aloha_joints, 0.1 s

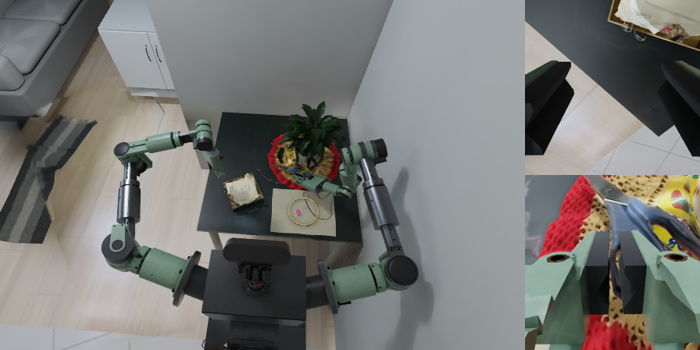R joints 6 86 81 89 -45 -63 21, 585 -157 54, 57 58 -58, 71 -70 0, 6. L joints 1 61 -20 -92 -92 98 -30, 487 237 202, 1 0 -100, -73 -68 0, 53. Camera -193 -21 1360, 51 3 -86, 7 -100 1
[0.022, 1.073, -0.343, -1.603, -1.598, 1.714, -0.529, 0.70, 0.105, 1.505, 1.417, 1.549, -0.792, -1.098, 0.365, 0.08]

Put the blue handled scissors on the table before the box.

[0.022, 1.073, -0.343, -1.603, -1.598, 1.714, -0.529, 0.72, 0.113, 1.493, 1.410, 1.579, -0.795, -1.128, 0.349, 0.00]
